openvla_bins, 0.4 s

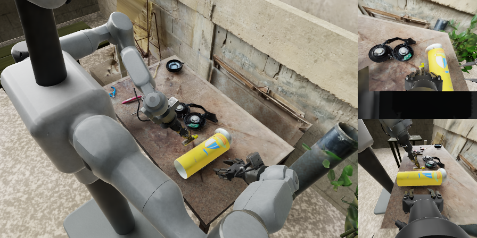R 166 192 959, -42 4 90, 80 -44 40, 59. L 52 90 1081, 50 49 71, 57 43 -70, 22. Camera 926, 0 -66 -75

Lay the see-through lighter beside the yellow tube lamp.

128 128 128 128 128 128 170 130 136 131 128 128 128 0
